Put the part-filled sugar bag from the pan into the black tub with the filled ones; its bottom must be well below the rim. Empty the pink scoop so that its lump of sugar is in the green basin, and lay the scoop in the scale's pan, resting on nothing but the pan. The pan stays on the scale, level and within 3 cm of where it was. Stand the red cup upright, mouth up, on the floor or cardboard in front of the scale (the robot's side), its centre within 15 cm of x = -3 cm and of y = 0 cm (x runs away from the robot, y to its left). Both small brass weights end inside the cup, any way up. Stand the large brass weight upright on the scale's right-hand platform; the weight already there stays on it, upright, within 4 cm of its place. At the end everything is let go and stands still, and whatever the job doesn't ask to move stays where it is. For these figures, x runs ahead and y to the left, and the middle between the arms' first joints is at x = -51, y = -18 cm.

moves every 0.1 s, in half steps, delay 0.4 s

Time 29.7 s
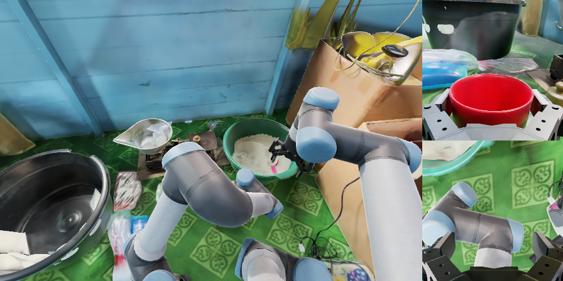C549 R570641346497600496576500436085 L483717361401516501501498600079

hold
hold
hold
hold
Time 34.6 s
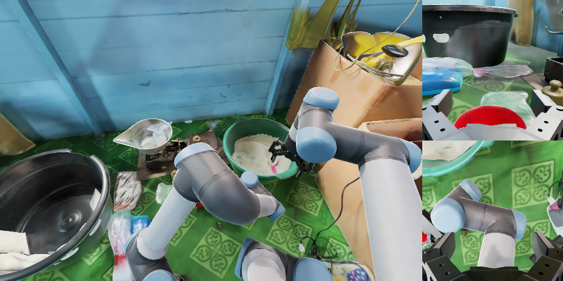C549 R570641346497600496576500436085 L485719362401509504504500600085

L453498488511486426500
L455494492514488419500
L458490497517492415500
L465484500521496415500
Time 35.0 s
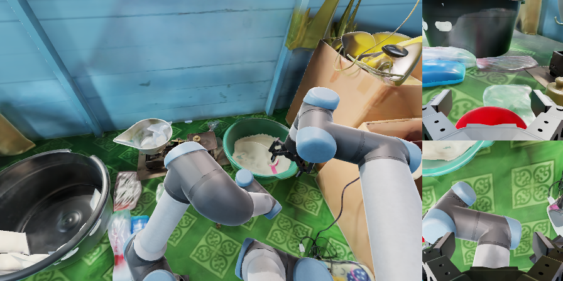C549 R570641346497600496576500436085 L482719361402522500500498600085

L470478504523500418500
L474474507524502424500
L479470508525506433500
L484472508523506446500
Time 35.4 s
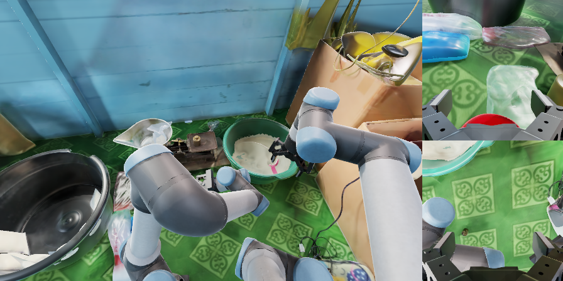C549 R570641346497600496576500436085 L476719360415552497493494600085

L487478506518506461500
L492484502512504474500
L494492501507502484500
L497496499502500492500
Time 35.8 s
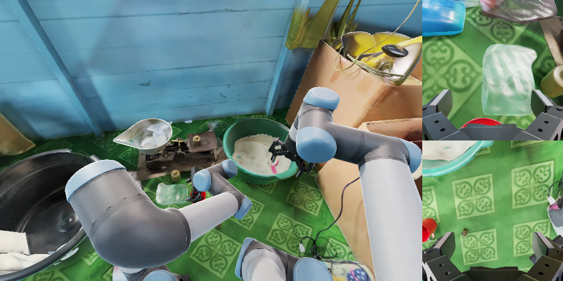C549 R570641346497600496576500436085 L473716361436576504491487599085

hold
hold
hold
hold
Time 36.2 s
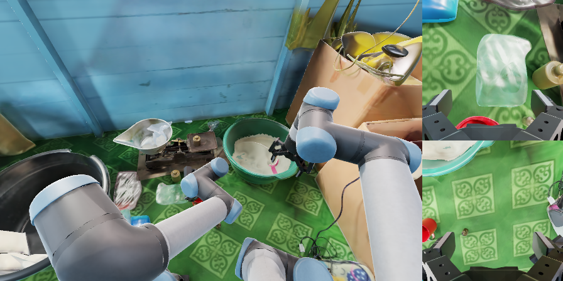C549 R570641346497600496576500436085 L472713362446584510490482598085

L498506504502494496500
L493518519507476484500
L485534542513448467500
L475550574519420446500
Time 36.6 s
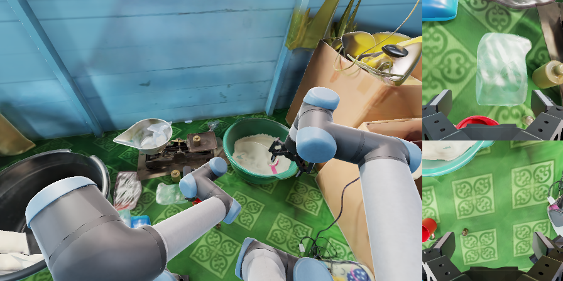C549 R570641346497600496576500436085 L472713362448585510490482598085

L460558608527394428500
L439556639534378417500
L417548660540372411500
L397534665542378414500
L390522651539394425500
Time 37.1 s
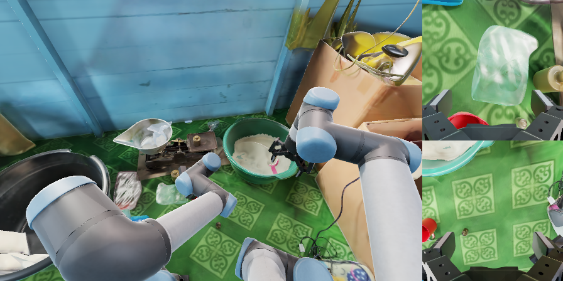C549 R570641346497600496576500436085 L471717366457590505470480593085

L402510620531418444500
L429506580520446464500
L455502549513468478500
L476502526505484490500
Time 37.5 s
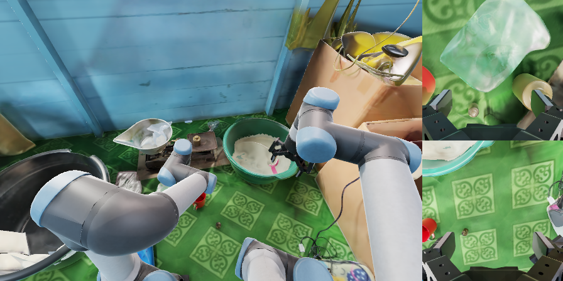C549 R570641346497600496576500436085 L462723383489599506423488563085

L489502513502492496500
L495502508
L499502505
L500502504
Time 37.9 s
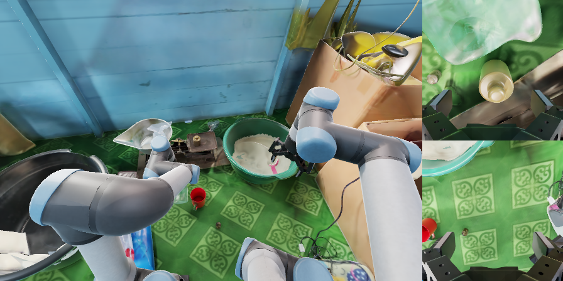C549 R570641346497600496576500436085 L453724394505599515408499539085

hold
hold
hold
hold
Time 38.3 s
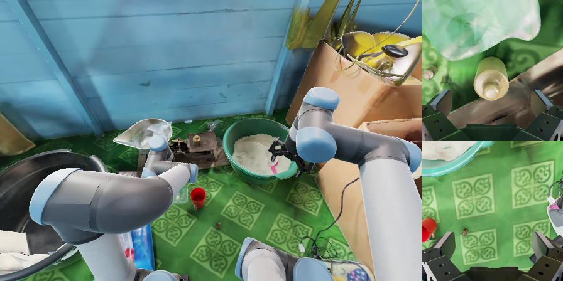C549 R570641346497600496576500436085 L452724395506598516407500536085

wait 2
L503510501
L504520502
L503530505
L504538507
L504542507500500500495
L504544507500500500495
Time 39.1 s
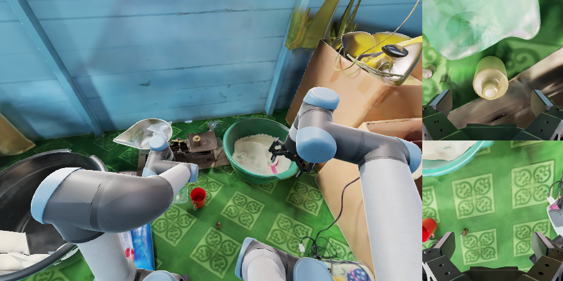C549 R570641346497600496576500436085 L452724396506599516407500536085

L503544505500500500495
L503544505
L503544505
L503544505
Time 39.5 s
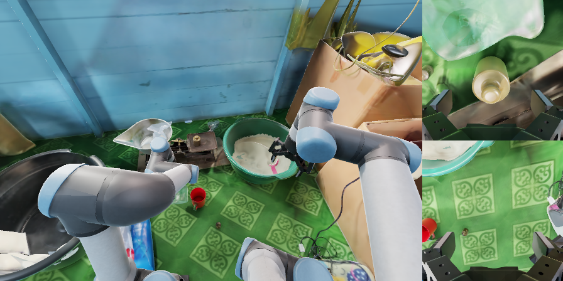C549 R570641346497600496576500436085 L452728396506599516407499536085

L502534503
L502532503
L501532502
L501528502
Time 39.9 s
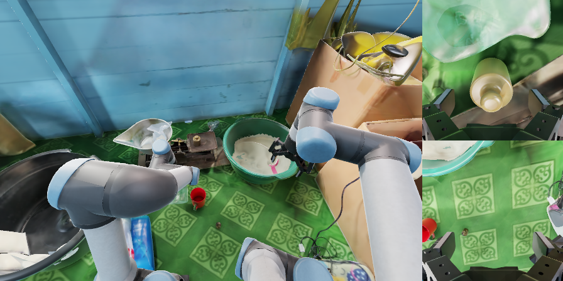C549 R570641346497600496576500436085 L453733397506599516407499536080

L501526502
L501524502
L501522502
L501520502
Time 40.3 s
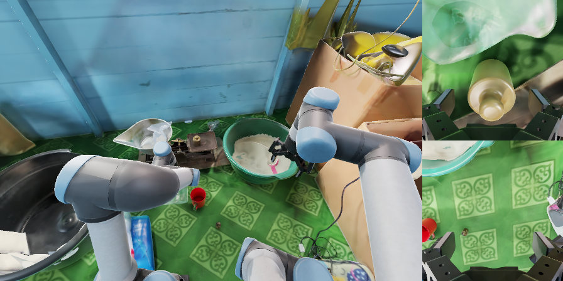C549 R570641346497600496576500436085 L453737398506599516407499536080

L500516500
L500510500
L500506500500500500460
L500504500500500500460
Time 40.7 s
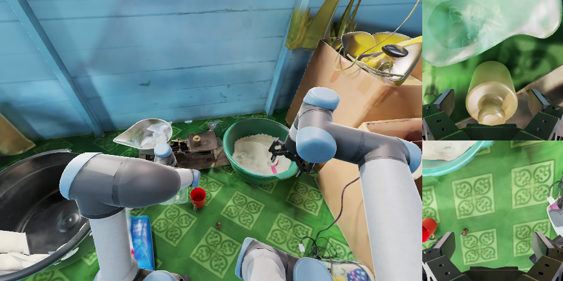C549 R570641346497600496576500436085 L453740398506599516407499536080

L499502498500500500460
hold
L500500500502500499460
L500500500501500497460
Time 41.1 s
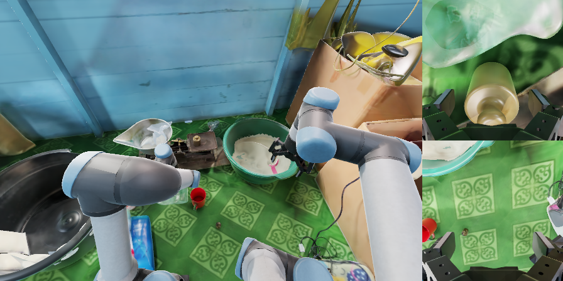C549 R570641346497600496576500436085 L453741399506599516407499536079

L499498498499500498460
L499498498499500498460
L499498498500500500460
hold
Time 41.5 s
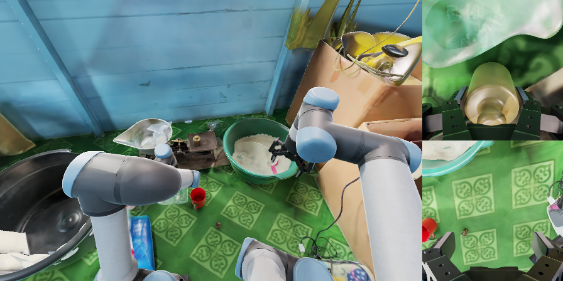C549 R570641346497600496576500436085 L453741399506599516407499536049

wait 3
L499490498
L499482498
L500474500
L499466503
L500462504
L501460506
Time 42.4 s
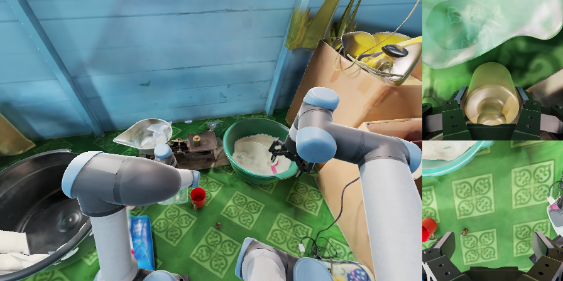C549 R570641346497600496576500436085 L453741398506599516407500536049

L501466506
L501474509
L501482509
L501486509
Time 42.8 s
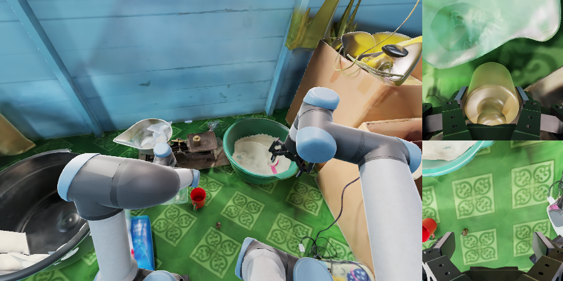C549 R570641346497600496576500436085 L453738397506599515407500536049

L501490509
L501490509
L501492509
L501494506
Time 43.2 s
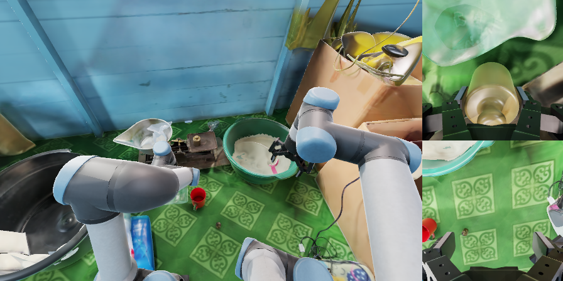C549 R570641346497600496576500436085 L453736397506599515407500536049

L500496504
hold
hold
hold
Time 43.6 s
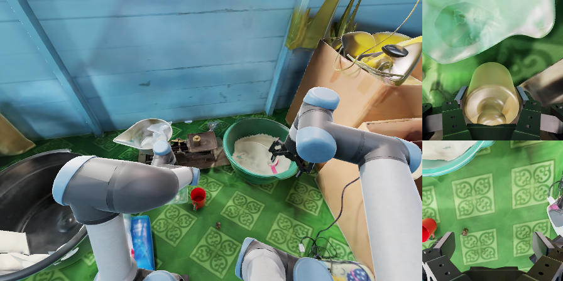C549 R570641346497600496576500436085 L453735398506599516407500536049

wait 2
L560458518503504489490
L693354540509514469490
L690356537509514469490
L665374529507512473490
L739308512507520461490
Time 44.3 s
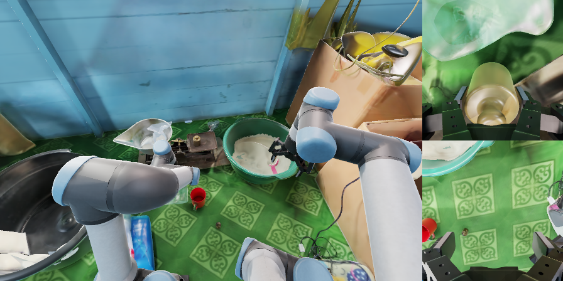C549 R570641346497600496576500436085 L453734399506598516407500536049

L689346503505516469490
L711322489503520466490
L655368486502514476490
L607408487501510483490
